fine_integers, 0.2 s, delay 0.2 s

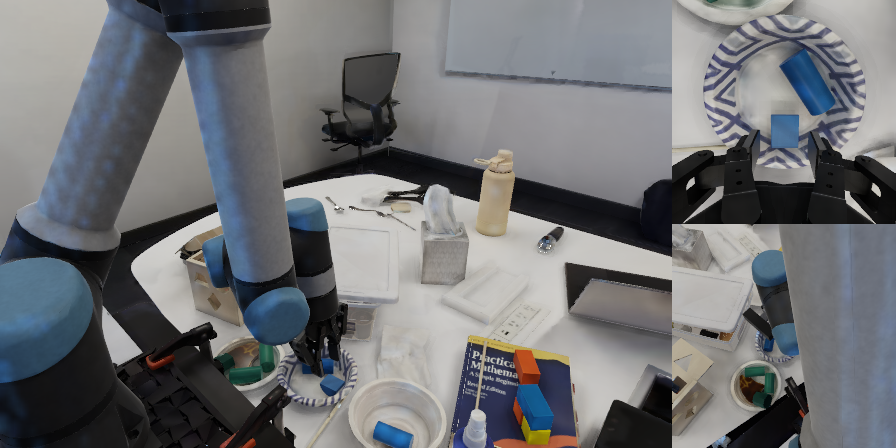R 375 -28 76, 2 -11 -99, 99 11 1, 40. Camera -28 -458 641, 64 63 -44, 69 -72 -3
37546,-2756,7551,20303,22699,-1057,3979

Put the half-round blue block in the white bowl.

37751,-3278,3924,20261,22661,-1152,3967
